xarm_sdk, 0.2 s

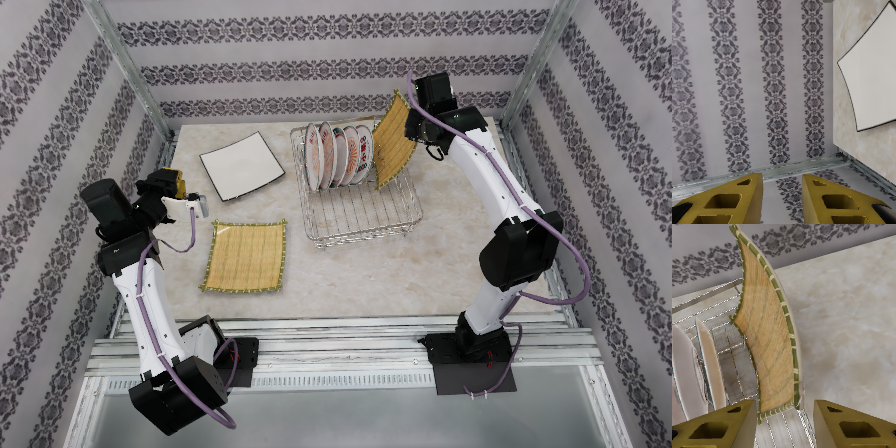R 455 -205 286, 71 -3 -70, -20 -97 -16, 26. L 297 340 316, 93 -23 -29, -28 6 -96, 17. Camera -196 -2 939, 51 1 -86, -2 -100 -2
right.set_servo_cartesian([454.5, -204.9, 285.6, -167.5, -44.0, -20.1])
right.set_gripper_position(238)
left.set_servo_cartesian([296.8, 340.4, 315.8, -106.7, -0.4, -103.7])
left.set_gripper_position(159)

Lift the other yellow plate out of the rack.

right.set_servo_cartesian([437.7, -207.8, 266.8, -171.7, -37.8, -14.8])
right.set_gripper_position(239)
left.set_servo_cartesian([296.8, 340.2, 315.8, -106.7, -0.4, -103.8])
left.set_gripper_position(158)
